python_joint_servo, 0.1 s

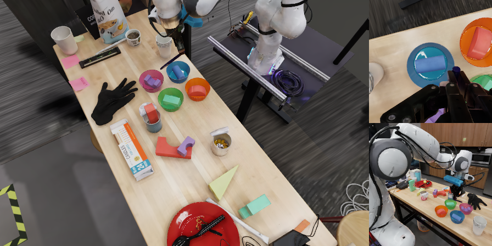R joints -6 -8 -15 -121 0 105 5, 439 -169 201, -15 9 -98, 45 89 1, 9. Camera 922 392 962, -30 -34 -89, -74 67 -1
arm.servo_j([-0.112, -0.133, -0.262, -2.109, 0.004, 1.825, 0.089])
arm.gripper.move(0.009)

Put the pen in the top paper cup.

arm.servo_j([-0.145, 0.012, -0.308, -1.889, -0.021, 1.590, -0.101])
arm.gripper.move(0.000)
